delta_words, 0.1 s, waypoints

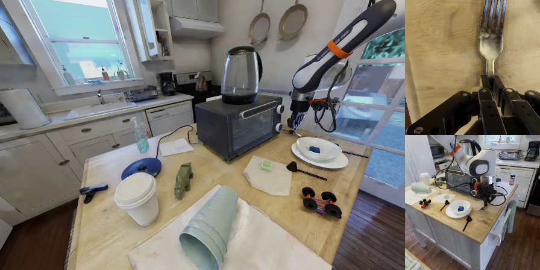R 460 333 610, 0 100 0, -83 0 -55, 11. Camera 351, -3 47 88, 100 7 0

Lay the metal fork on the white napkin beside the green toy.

R right 2 up 45 near 14 cw 6 close 11
